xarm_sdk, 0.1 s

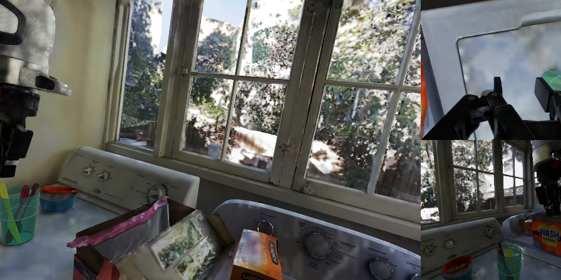R 496 42 261, -8 0 -100, 11 99 -1, 44. Camera 281 -486 429, 92 38 -10, 40 -90 16
arm.set_servo_cartesian([495.8, 42.2, 260.6, -179.2, -4.6, 173.7])
arm.set_gripper_position(421)

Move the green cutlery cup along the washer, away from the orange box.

arm.set_servo_cartesian([548.4, 93.4, 239.6, -181.5, 0.0, 172.3])
arm.set_gripper_position(354)
